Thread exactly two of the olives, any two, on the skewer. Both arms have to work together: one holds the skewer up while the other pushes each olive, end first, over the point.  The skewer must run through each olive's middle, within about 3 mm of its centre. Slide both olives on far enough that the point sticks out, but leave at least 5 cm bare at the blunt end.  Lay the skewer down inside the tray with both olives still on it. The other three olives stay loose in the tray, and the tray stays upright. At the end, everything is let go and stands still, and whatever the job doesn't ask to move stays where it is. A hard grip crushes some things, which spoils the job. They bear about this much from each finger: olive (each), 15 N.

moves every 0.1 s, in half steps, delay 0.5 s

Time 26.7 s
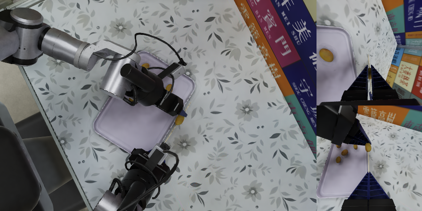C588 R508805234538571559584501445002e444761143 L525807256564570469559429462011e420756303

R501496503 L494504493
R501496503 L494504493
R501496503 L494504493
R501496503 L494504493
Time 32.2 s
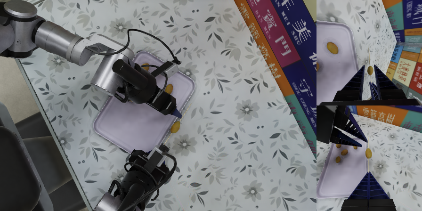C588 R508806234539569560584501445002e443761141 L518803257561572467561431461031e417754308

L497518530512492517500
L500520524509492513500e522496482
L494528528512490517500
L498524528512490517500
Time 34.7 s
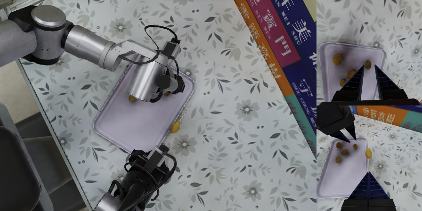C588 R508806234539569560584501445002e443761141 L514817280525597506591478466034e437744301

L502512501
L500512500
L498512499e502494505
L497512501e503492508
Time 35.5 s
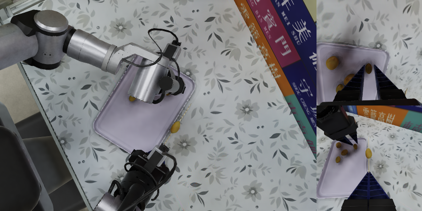C588 R508806234539569560584501445002e443761141 L514823279524597506592479466029e437745299

L500502500500500500494
L499502502500500500494
L499502502500500500494
L498500499500500500494
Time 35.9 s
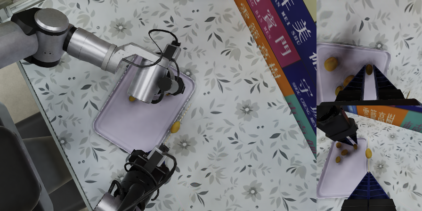C588 R508806234539569560584501445002e443761141 L514824280525597506592479466024e438744300

L498502499502500501495
L497502501502500501495
R500498500506500496499 L504482502500500500507
R500498500511500492499 L505464503
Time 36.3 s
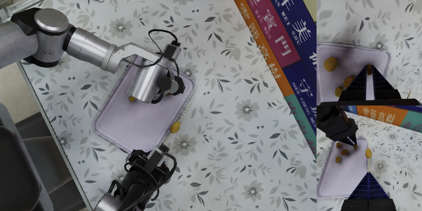C588 R508806234539569560584501445002e443761141 L514824280525597506592479466017e438744300

R498504495507500494499 L521454503493506486500
R498506495 L528458502487510476500
R499504497 L529466505486510474500
R499504497 L534466503486510474500
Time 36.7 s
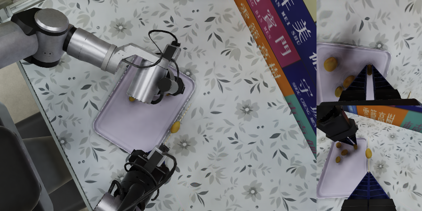C588 R508805234540568561584501445002e442761141 L514824280524597506592479466016e437744300

R499504497 L539470503486510474500
L542472504487510472500
L540476503486510474500
L541478502486510474500
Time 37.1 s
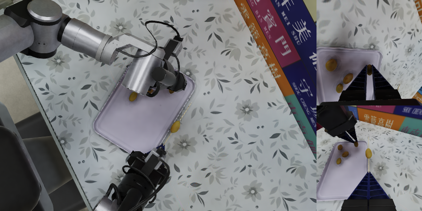C588 R508805234542564564584500445002e439759139 L518816281535594499587467463016e434744306

L544482501486508474500
L538486500489508477500
L524492500493504486500
L513496491495500496500
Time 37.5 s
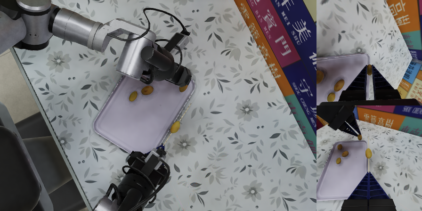C588 R508805234542564564584500445002e439759139 L527810281553584486575447460016e428745310

L511496481
L512494479499500497500
L509494485
L507496486
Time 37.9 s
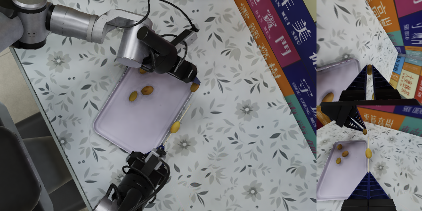C588 R508805234542564564584500445002e439759139 L535806280565572475561431460016e426746311

L508496488
L503496488
L498498490
L493498486
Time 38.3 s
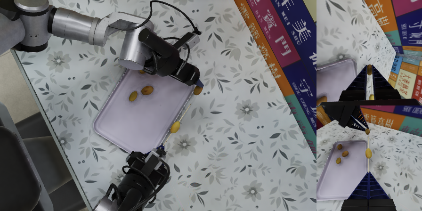C588 R508805234542564564584500445002e439759139 L537805278566570474560430462016e427747310

L493502490
L497502496
hold
hold
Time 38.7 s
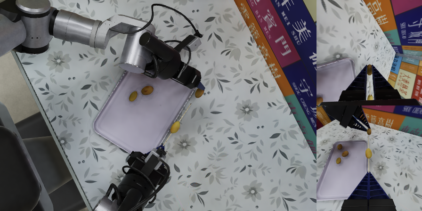C588 R508805234542564564584500445002e439759139 L538805276567570474560429462016e428747309

L495500497
L491498496
L491496496
L491496496
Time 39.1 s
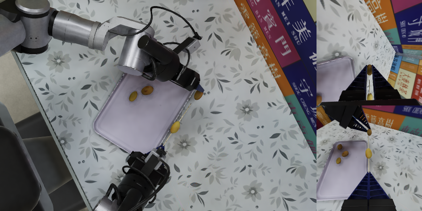C588 R508805234542564564584500445002e439759139 L537805274567570474559429462016e427747309

L492498494
L493500492
L493502490
L493502490
L493500490
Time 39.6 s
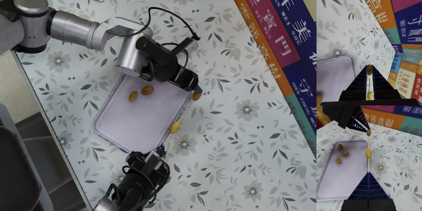C588 R508805234542564564584500445002e439759139 L535804274566570474560429462016e426748309

L494500489
L493500488
L492500485
L491500482
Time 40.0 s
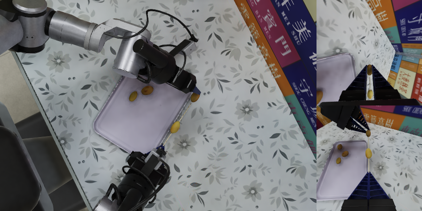C588 R508805234542564564584500445002e439759139 L534804273567570474560429462016e425749309

L491500482
L493500488
R501498503 L495500491
R503496504 L496502489
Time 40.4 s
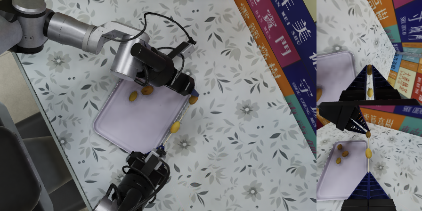C588 R508805234542564564584500445002e439759139 L533804271567570474560429462016e424749309

R505494504 L495502487
R506492507 L494502484
R507490510 L492500479
R508488511 L491500476
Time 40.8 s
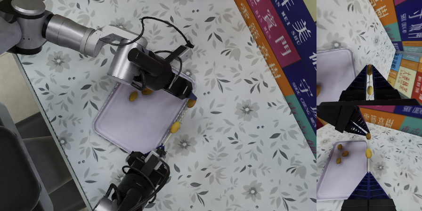C588 R508805234542564564584500445002e439759139 L532804268567570474560429462016e423750309

R507488508 L491502476
R507488508 L494502475496504500500
R507488508 L493502477496504500500
R507488510 L493502477
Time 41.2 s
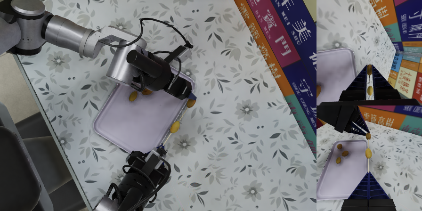C588 R508806234541565564584500446002e440760139 L531804269567570476560430461016e423751308

R507488510 L492502479
R507488510 L492500479
R507488510 L492500479
R507488510 L494502480
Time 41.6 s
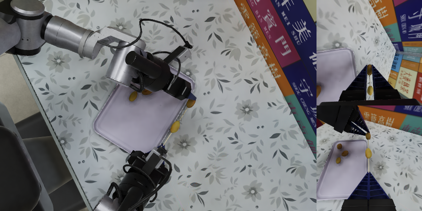C588 R508806234541566563584500446002e440760140 L531804268568570476559429461016e422751308

R504490506 L498500486
R503494504 L499498493
R502496501 L503496499
R500498500 L505496504
R500498500 L506496507
L507496510500500500514
L507496510
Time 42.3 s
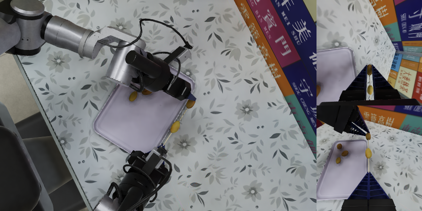C588 R508806234541566563584500445002e440760140 L531804268567570475559429461016e422751308

L508498506496506503496
L510502502491510505494
L512502508493508506495
L508502506496502503494
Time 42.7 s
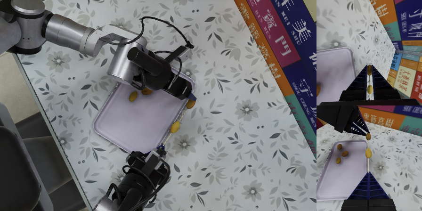C588 R508806234542564564584500445002e439759139 L531804268566570473559429462018e423750309

L505498503500500500495
L503498499500500500494
L502498501500500500494
hold
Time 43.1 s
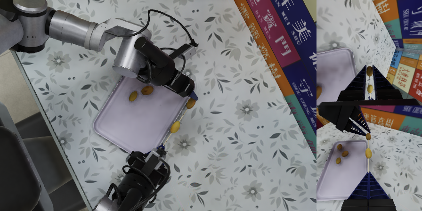C588 R508806234542564564584500445002e439759139 L532805269563571467559429461020e425748310

hold
hold
hold
hold
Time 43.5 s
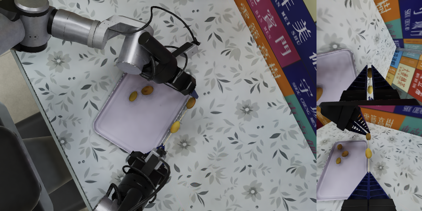C588 R508805234542564564584500445002e439759139 L533805269562571466560430462012e427747309

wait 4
R501496503 L497500492
R504492506 L494502484
R507490510 L490506480
R508490511 L486508478
R510486511 L486506474
R509484513 L486506469
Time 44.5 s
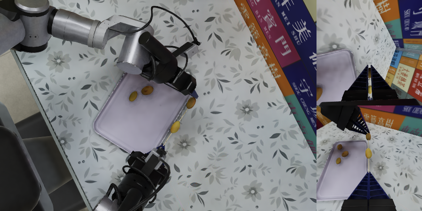C588 R508805234542564564584500445002e439760139 L533804269562571466560429462009e427747309

R510484516 L485506466
R510482516 L482506463496504500500
R510482516 L483506461495506502500
R508482515 L485506462494506504500
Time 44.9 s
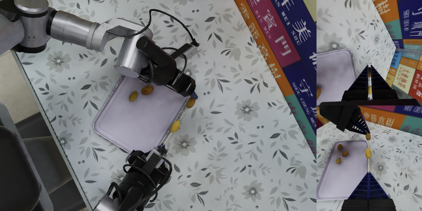C588 R508805234541566563584500446002e441760140 L533805269563571468560430461009e426748309

R510480516 L484506464496504505500
R508482517 L484506464496504503500
R508482517 L485506462496506503500
R508482517 L485506462494506504500
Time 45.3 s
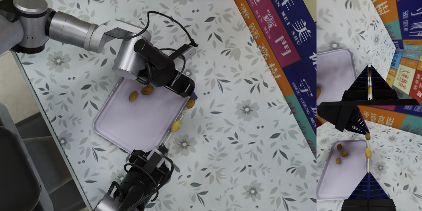C588 R509805234540567562584500445002e441760140 L532805268564570469559429461009e425749309

R508482517 L484506464494506504500
R508482517 L484506464494506504500
R508482517 L484506464495506502500
R508482517 L484506464495504502500
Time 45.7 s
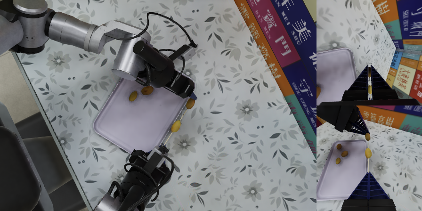C588 R509805234541567562584500445002e441760141 L532805268564570470559429461009e425749309

R508482517 L484506464496504503500
R508482517 L484506464496506505500
R508482517 L484506464494506504500
R508482517 L484506464494506504500
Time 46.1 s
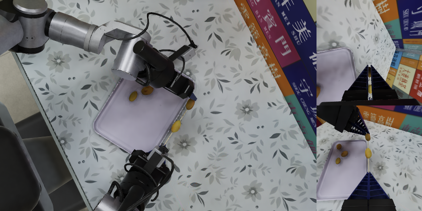C588 R509805234541567562584500445002e441760141 L532805268564570469559429461009e425749309

R508482515 L484506464494506504500
R508482515 L484506464495504502500
R508482515 L484506464495504502500
R508482515 L484506464496506503500
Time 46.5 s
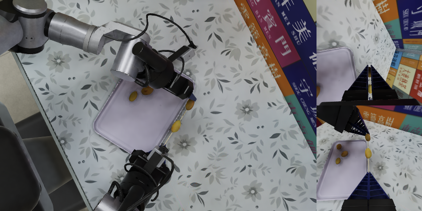C588 R509805234541567562584500445002e441760141 L532805267564570469559429461009e425749309

R508482515 L484506464496506505500
R508482515 L486506465496506505500
R508482515 L486504465495504502500
R508482515 L485504466495504502500
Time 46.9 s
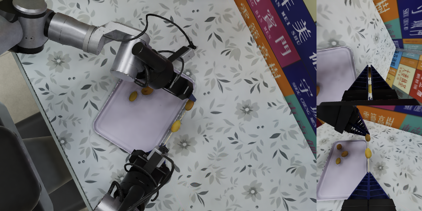C588 R509805234540567562584500445002e441760141 L531805267564570469559429462009e424749309

R508482515 L485506466496506503500
R508482515 L485506466496506505500
R508482515 L487506467496504505500
R508482515 L487504467495504502500
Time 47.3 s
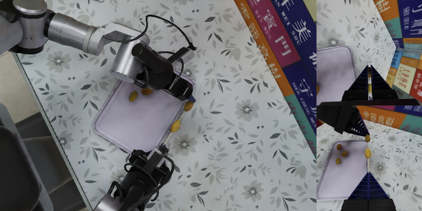C588 R509805234541567562584500445002e441760141 L531805266564570469559429461009e424749309

R508482515 L486504469495506502500
R507482514 L486506469496506503500
R507482514 L486506469496504503500
R508482515 L486504469
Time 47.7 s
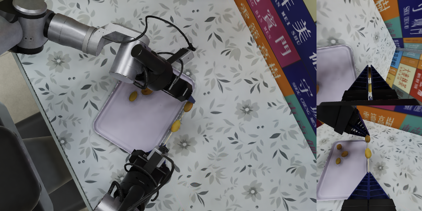C588 R509805234541567562584500445002e441760141 L531805266564570469559429461009e424749309

R507484514 L485504471496504503500
R502494505 L492504489
L494506493
L494506493
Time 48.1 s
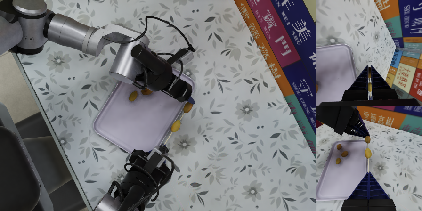C588 R509805234541567562584500445002e442761141 L531805265564570469559429461009e424750309

L493506492
L493506492
L491506491
L492506489
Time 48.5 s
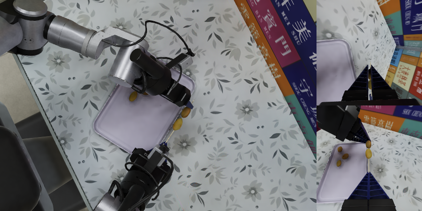C588 R510803236542565564584500445002e442761141 L529805262563570467559429461009e424750308

L492506489
L492506489
L492506489
L492506489
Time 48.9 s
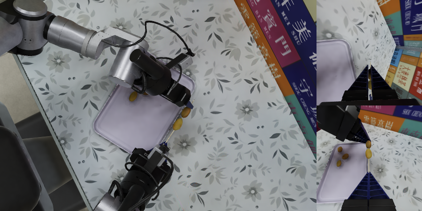C588 R510803236542565564584500445002e442761141 L529805262563570467559429461009e424750308

L492506489
L492506489
L492506489
L492506489
L492506489
L492506489
R497504496 L490508489
R494508493 L490510489
R494510493 L490512489
R495510491 L493512492
R495512491 L493510492
R493514490 L494510495
R494514489 L493510497
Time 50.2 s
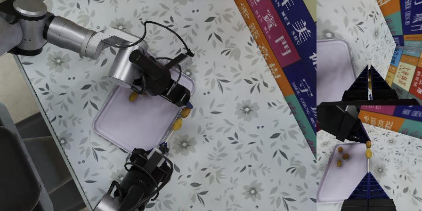C588 R510803236542564564584500445002e441760141 L529805261563570467559429461009e424750308

R495512491 L495508497499500502522
R497510492 L497506501499500502522
R497510492 L499504502500500500511
R497510492
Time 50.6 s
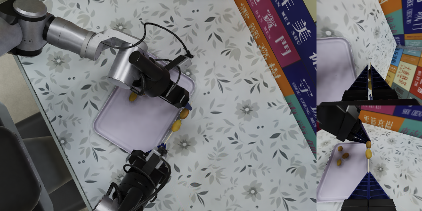C588 R509804235542563565584500445002e440760140 L529806260563570467559429461009e424751308

R498510495
R498510495
R498508495
R499504497
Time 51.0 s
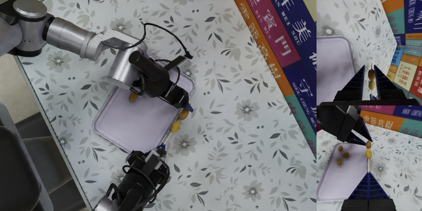C588 R509804234542563565584500445002e439759139 L528807260562571466559429462030e423751307

R499504497
hold
hold
hold
L498496499
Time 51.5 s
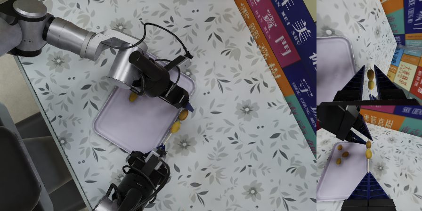C588 R508805234542564565584500445002e439759139 L528807260562571466559429461030e423751307

L496494498
L493492497
L492492498
L496494498500500500495
L500498500500500500495
L499500502500500500494
